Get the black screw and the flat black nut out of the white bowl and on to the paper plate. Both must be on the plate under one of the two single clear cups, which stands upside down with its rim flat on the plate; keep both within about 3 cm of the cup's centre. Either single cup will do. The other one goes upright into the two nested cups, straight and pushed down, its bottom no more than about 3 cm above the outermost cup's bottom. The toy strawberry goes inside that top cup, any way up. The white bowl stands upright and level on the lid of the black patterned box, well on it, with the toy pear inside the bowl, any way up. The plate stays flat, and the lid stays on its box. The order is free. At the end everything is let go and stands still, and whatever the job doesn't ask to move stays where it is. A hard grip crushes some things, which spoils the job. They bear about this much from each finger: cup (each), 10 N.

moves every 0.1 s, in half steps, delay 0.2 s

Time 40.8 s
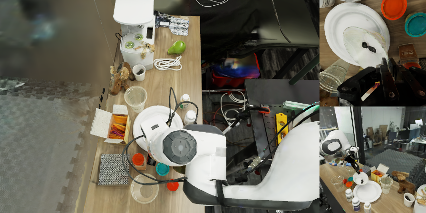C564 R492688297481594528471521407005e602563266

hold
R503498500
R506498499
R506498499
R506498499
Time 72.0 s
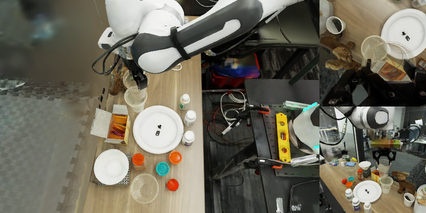C564 R479659347499600502547502412061e591552325

R486500502
R486498502
R489498501
R489498501
R491494498
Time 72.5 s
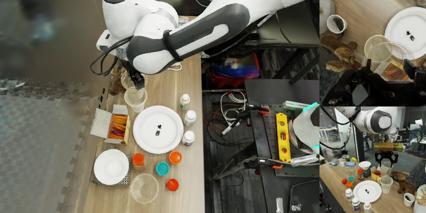C564 R477663349500600501547501412061e588555326

R492490494
R493486492
R495482491
R499484492
R501488493
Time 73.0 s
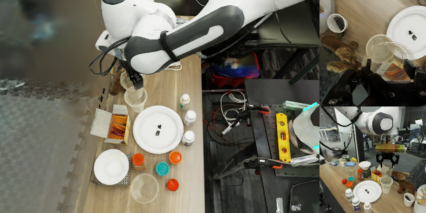C564 R476664350500600501547501412061e586557327

R504494495
R504498495
R504498498
R504498498
R504498501
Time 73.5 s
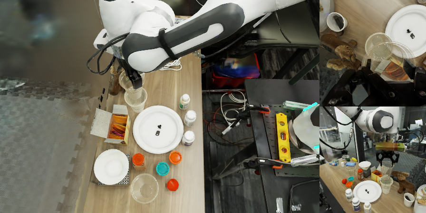C564 R475663349500600500547500412061e586557326

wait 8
R504500498
hold
hold
hold
hold
hold
